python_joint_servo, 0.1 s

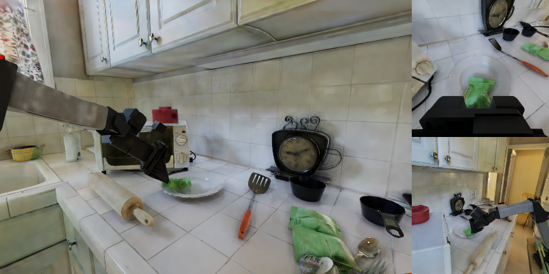R joints -3 121 102 -30 38 34, 522 -115 48, 49 -64 -60, -79 -61 1, 16. Camera 7 -393 280, 95 26 -17, 27 -96 -1
arm.servo_j([-0.059, 2.116, 1.784, -0.520, 0.656, 0.592])
arm.gripper.move(0.016)

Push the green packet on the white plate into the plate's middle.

arm.servo_j([-0.080, 2.144, 1.814, -0.505, 0.643, 0.572])
